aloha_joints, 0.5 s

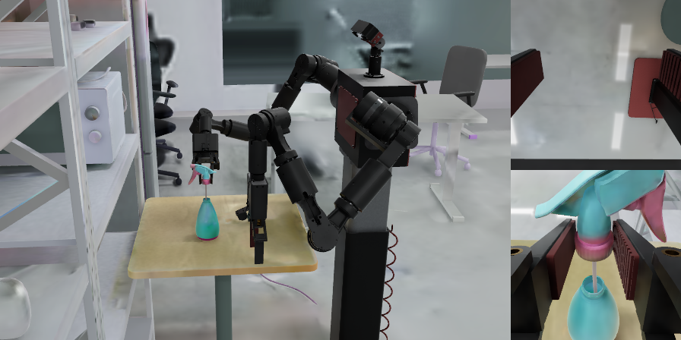R joints -68 79 103 -90 85 83 -65, 497 -11 217, 3 91 -40, 100 -3 1, 29. L joints 51 71 -95 -114 -47 143 -50, 375 473 179, 1 2 -100, 2 -100 -2, 85. Camera 519 1774 898, -10 -93 -34, -99 11 0
[0.882, 1.239, -1.662, -1.982, -0.824, 2.492, -0.878, 1.00, -1.191, 1.371, 1.795, -1.565, 1.482, 1.444, -1.139, 0.34]

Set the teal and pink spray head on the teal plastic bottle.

[0.888, 1.238, -1.665, -1.985, -0.824, 2.493, -0.877, 1.00, -1.214, 1.389, 1.784, -1.533, 1.475, 1.423, -1.187, 0.00]
